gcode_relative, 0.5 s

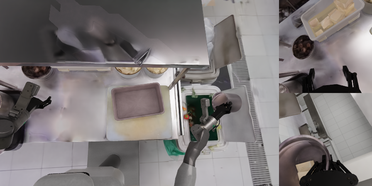R 393 -721 138, 64 -77 1, -33 -25 91, 6. L 405 247 297, 68 -3 -73, -35 -89 -29, 71. Camera 225 -158 1054, 24 -5 -97, -1 -100 5

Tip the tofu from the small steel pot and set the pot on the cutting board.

T1 G91 G1 X32.0 Y24.9 Z5.6 A-39.9 B15.2 C7.7 S0.0
T2 G91 G1 X0.0 Y0.0 Z0.0 A0.0 B0.0 C0.0 S72.2
